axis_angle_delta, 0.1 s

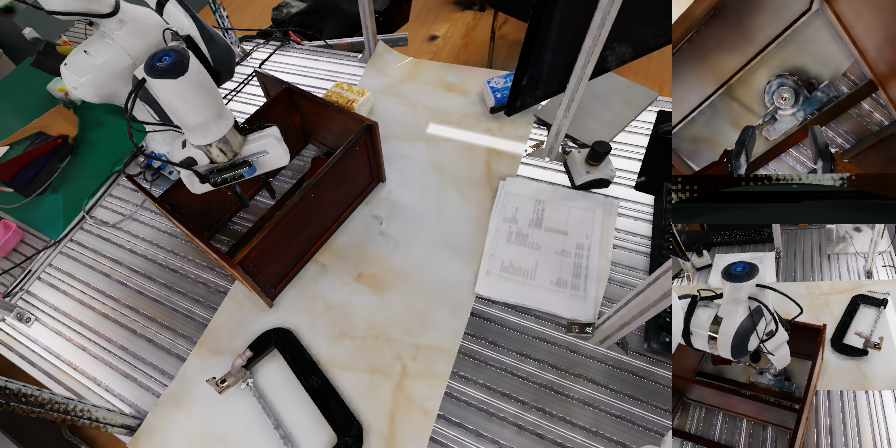R 383 -133 160, 9 0 -100, -79 -61 -7, 52. Camera 857 -437 795, -38 40 -84, 88 44 -19

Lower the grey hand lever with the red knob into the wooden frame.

position: -1.2 -0.1 7.1; rotation: -0.48 0.16 -0.87 1.7; gripper: 5.4
